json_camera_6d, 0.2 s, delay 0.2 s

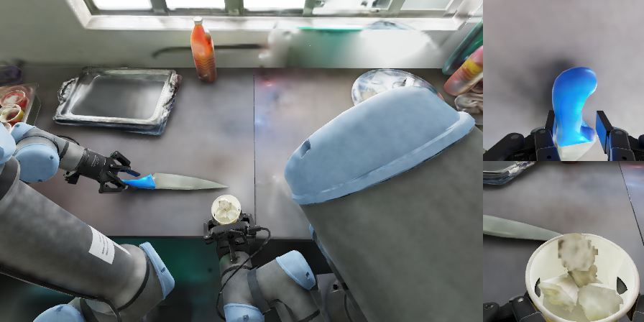R -45 151 731, -17 -53 83, 98 -17 9, 74. L -349 65 789, 60 40 69, 2 -87 49, 43. Camera 735, -1 -50 -87
{"right": {"position": [-0.045, 0.151, 0.731], "rotation": [-0.091, -0.834, -0.544, 0.981, -0.168, 0.094], "gripper": 0.074}, "left": {"position": [-0.349, 0.065, 0.789], "rotation": [-0.799, 0.282, 0.531, 0.018, -0.872, 0.490], "gripper": 0.043}}

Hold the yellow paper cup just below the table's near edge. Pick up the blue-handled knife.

{"right": {"position": [-0.043, 0.150, 0.737], "rotation": [-0.093, -0.832, -0.547, 0.982, -0.167, 0.088], "gripper": 0.074}, "left": {"position": [-0.350, 0.066, 0.792], "rotation": [-0.799, 0.283, 0.530, 0.017, -0.871, 0.491], "gripper": 0.025}}
